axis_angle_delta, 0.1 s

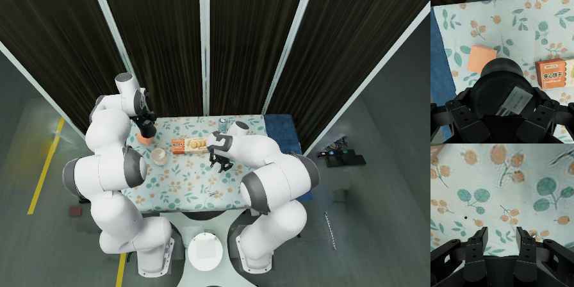R 356 -66 99, -26 34 -90, -55 -82 -15, 40. L 575 315 225, -2 -1 -100, -8 -100 1, 80. Camera -106 -23 1238, 47 -3 -88, -3 -100 2

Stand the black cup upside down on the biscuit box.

right position: -2.1 -0.5 1.1; rotation: 0.32 0.52 -0.79 8.8; gripper: 4.0
left position: -0.6 -3.6 -0.2; rotation: 0.37 -0.85 0.38 1.4; gripper: 4.0
